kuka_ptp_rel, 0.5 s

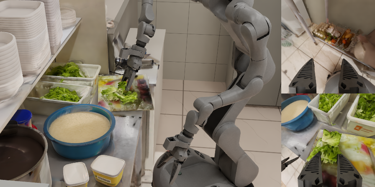R joints 73 -73 -160 -135 124 -4 -42, 458 -224 82, 43 12 -89, -1 -99 -14, 71. L joints 67 0 -1 -101 0 55 1, 436 241 -191, 48 2 -88, 2 -100 -1, 119. Base. Camera 1092 1434 1101, -34 -78 -52, -92 40 0

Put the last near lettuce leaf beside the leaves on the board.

R: PTP_REL {A1 2.28, A2 -1.00, A3 -0.42, A4 -0.27, A5 1.10, A6 -2.03, A7 -0.43}
R: GRIP(72.0)
